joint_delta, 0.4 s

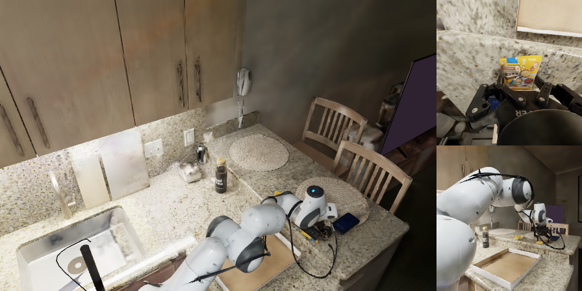R joints 3 50 -1 -69 1 138 0, 837 34 123, 31 1 -95, -5 100 0, 88. Camera -152 -501 1354, 48 66 -58, 80 -59 0

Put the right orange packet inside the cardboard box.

R500499500500501500500450
